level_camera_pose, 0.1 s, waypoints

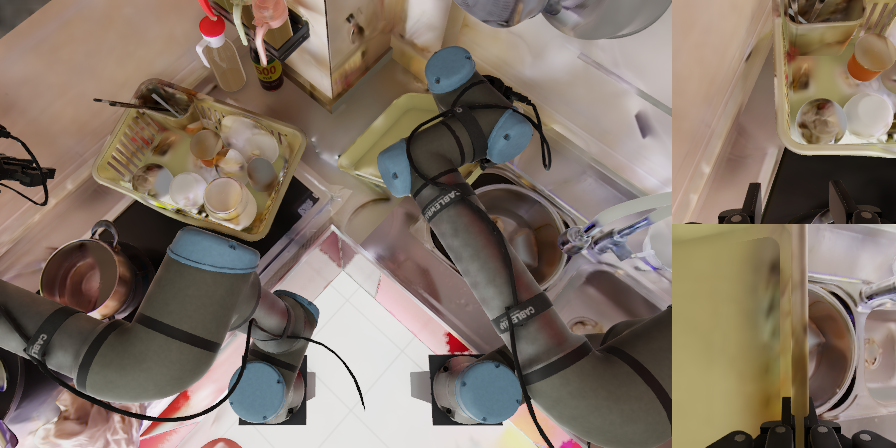R 268 907 420, 41 91 -9, 69 -37 -62, 8. L -626 843 392, 16 91 39, 93 0 -37, 49. Camera 1218, -4 95 30, 100 4 0
R567727355541591491569463438008 L343711348516591539593500463049

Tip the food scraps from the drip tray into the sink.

R568733355534594497571472436000 L343711348516591539593500462048
